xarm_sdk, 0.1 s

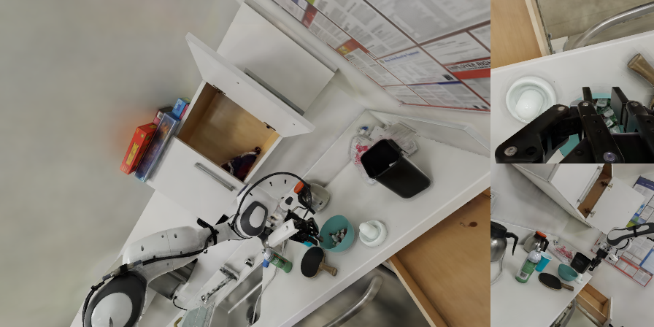R 515 -77 182, 0 -1 -100, -24 97 -1, 25. Camera 106 -659 637, 66 74 -9, 38 -43 -82
arm.set_servo_cartesian([514.7, -76.6, 182.3, -179.6, 0.0, -166.4])
arm.set_gripper_position(243)

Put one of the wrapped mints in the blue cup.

arm.set_servo_cartesian([555.5, -73.1, 161.2, -176.2, -1.5, -167.1])
arm.set_gripper_position(247)
